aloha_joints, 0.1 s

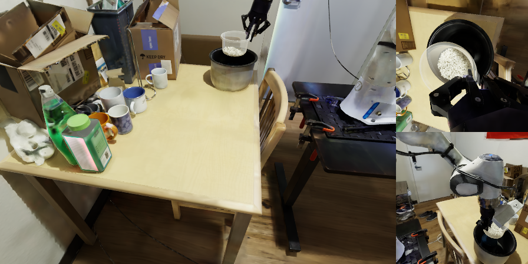R joints -26 -2 -5 -138 12 146 -134, 462 -255 239, 21 2 -98, -98 -6 -21, 13. Camera 577 784 590, 9 -73 -68, -99 -12 0
[-0.457, -0.038, -0.079, -2.416, 0.202, 2.544, -2.339, 0.15]

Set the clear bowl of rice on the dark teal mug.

[-0.458, -0.041, -0.078, -2.424, 0.201, 2.551, -2.336, 0.00]
